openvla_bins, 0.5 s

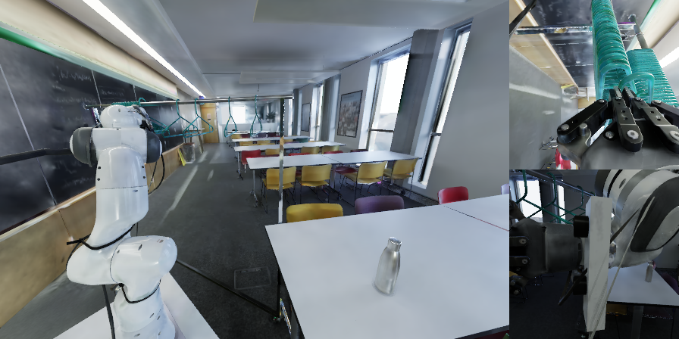R -784 -220 1056, -67 -26 70, 6 -95 -29, 8. Camera 732, -3 -96 -28

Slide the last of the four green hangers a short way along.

167 123 115 128 128 128 1
